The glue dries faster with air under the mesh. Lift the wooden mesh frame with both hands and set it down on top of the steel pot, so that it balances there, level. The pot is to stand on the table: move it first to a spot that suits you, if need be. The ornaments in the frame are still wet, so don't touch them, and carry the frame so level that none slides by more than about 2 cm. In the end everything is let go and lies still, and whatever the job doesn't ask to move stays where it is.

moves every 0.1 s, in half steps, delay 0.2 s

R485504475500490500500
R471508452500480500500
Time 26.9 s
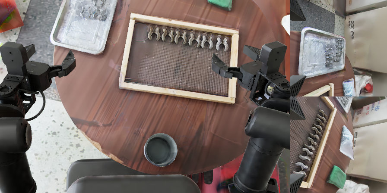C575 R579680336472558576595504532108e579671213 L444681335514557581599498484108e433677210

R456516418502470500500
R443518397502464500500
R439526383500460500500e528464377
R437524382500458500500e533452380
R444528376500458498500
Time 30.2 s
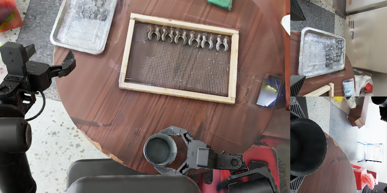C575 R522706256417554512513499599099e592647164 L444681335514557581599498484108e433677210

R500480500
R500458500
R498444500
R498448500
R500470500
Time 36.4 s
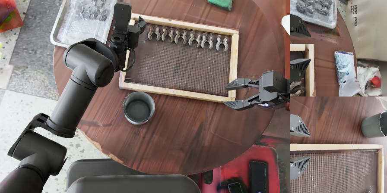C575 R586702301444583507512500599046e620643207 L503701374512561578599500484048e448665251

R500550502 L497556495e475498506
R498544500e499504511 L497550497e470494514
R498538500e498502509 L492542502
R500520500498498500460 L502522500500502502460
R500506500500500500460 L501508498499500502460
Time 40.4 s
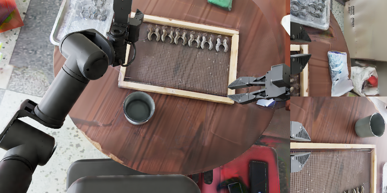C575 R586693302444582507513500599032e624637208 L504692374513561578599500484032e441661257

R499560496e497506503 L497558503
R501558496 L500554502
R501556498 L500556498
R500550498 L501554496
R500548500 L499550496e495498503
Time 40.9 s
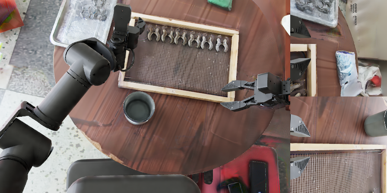C575 R585708302444582507513501599045e622639208 L504706375513561578599500483046e439661257

R500528500500500500460 L499530496500500500460e491494506
R502510500500500500460 L494510500501500504460
R502500501500500500465 L498500500500500502465
R502500501500500500482 L502500500500500500484
R502502500500500500482 L502500500500500500483
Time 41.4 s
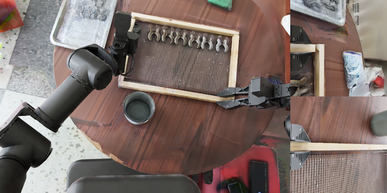C575 R585715301444582507513501599018e621642209 L503713375513561578599500483018e438661257

R502502500500500498482 L502500500500502500483
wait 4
R502478500 L500478500
R500454500 L500454500
R501424504 L501420504
R501408506 L501402506
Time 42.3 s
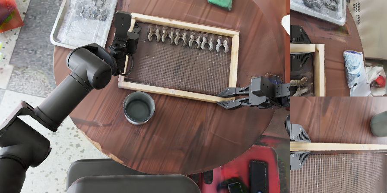C575 R585713301444583505513502599019e622641209 L504712374513562577598501482018e438660258

R502404508 L502396508
R500404506 L500398506
R500422506 L500416506e484474525
R501438506 L500432506e483476523
R500466502 L501462504
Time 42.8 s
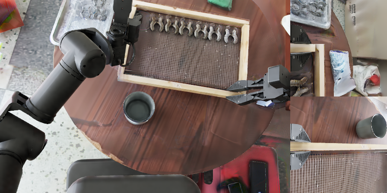C575 R585691301444583505513502599019e625635208 L504691374513562577598501482018e435657261

R500486502 L501482504
L498496500
L499496502
L499496502
L499496502
L499496502
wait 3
R488500486 L485500483500498500490
R479500472 L472500464
R467502453500496500490 L456504441500496500490
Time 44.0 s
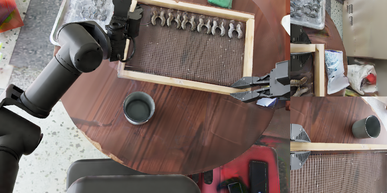C575 R585685301444583506513501599019e625634206 L503684374514561578598500483018e432655263

R460502442500494500490 L448504427500494500490
R454504433e492494446 L441504416500494500490
R451502430500494500490e493488442 L436504413500494500490
R451502428500494500490 L438504411500494498490
R451504428500494500490 L438504411
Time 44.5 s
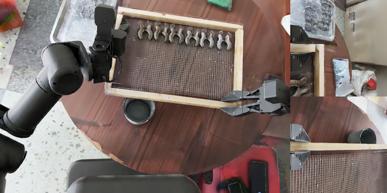C575 R575685288444583505509500600019e623635196 L491684358510561579599501487018e421661251

R449502430498494500490 L436502411500494500490
R449502430498494500490 L436502411498494500490
R449502428500494500490 L438502411498494500490
R449502428e481478441 L438502411500494500490
R451502430500494500490e482472445 L438504411500494500490
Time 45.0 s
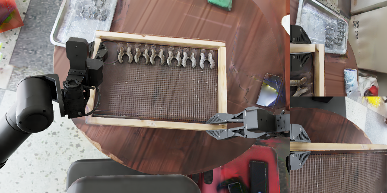C575 R562685270444583501503501600019e618634182 L474684335506561579600501492018e404663231

R451502430498494500490 L440506410498494500490e444470401
R461514446 L454516431e461472413
R471526460498498500490 L464528449
R484526477 L482532470
R495524489 L495528487
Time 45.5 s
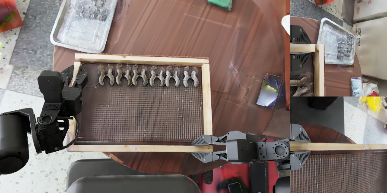C575 R551687255444583499499500600019e614629170 L460685316502561579600501497018e391657211

R500520498 L499522496
R501520498 L501522496
R502512500 L501516496
R502506500 L501510496
R502504500 L501508496
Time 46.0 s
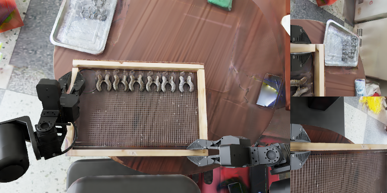C575 R550691253444583499498501600019e613628169 L458689314502561579600501497018e389656206

R501504498 L501508496
R501504498 L501508496
R502504500 L501508496
L501508498
L501506498
R502502500500500500520 L501502498500500498521
R502502500500500500520 L501500498500500498521
R500502498500500500517 L500500498500500500518
R498498499500500500507 L498496500500498502508
R498470499 L499468502
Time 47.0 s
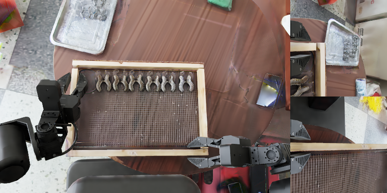C575 R550692253444583499498501600033e613628169 L459690313503561579600500497033e389655205

R498442500 L500440502
R528430503502500500506 L497418480506500499506
R557428506504500499506 L496416452504500501506
R566446508504502499509 L500440442502502500509
R562466509503502497506e506476490 L501456448504502499507
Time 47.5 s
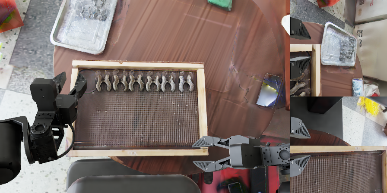C575 R553681252443582497498502600040e612628167 L458680309501562578600500498040e387654206

R535484508e514472497 L500480469e496492476
R515496500 L500490492e504504491
L499494502
L500494502
L500494500
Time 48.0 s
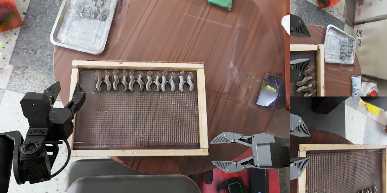C575 R562675253444583499499501600047e612626165 L458674301502562579600500497048e384650202

L500494500
hold
hold
hold
hold
hold
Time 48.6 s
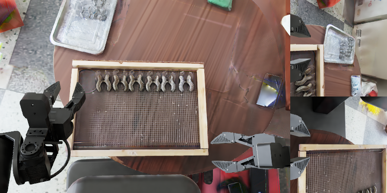C575 R562675253444583499499501600047e612625165 L458673301502561579600500497048e384650202

hold
hold
hold
hold
hold
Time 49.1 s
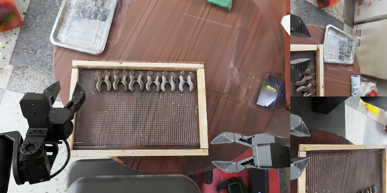C575 R562675253444583499498501600047e612625165 L458673301502561579600500497048e384650202

hold
hold
hold
hold
hold
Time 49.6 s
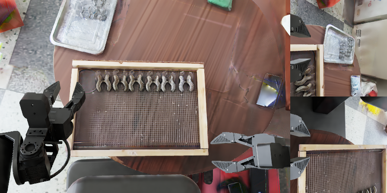C575 R562675253444583499498501600047e612625165 L458673301502561579600500497048e384650202

done
